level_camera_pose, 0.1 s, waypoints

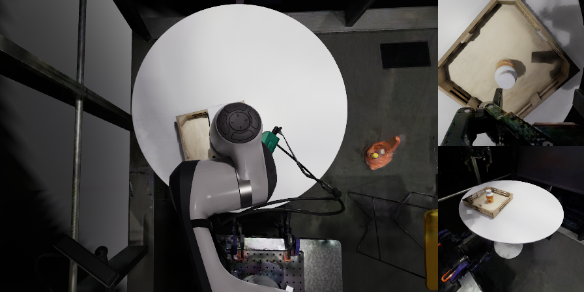R 10 675 70, -6 100 -4, -53 -6 -85, 88. Camera 910, 0 99 14, 100 0 0
R502669267494600496447494415088

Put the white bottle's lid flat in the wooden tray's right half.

R500678278498600498461497408088
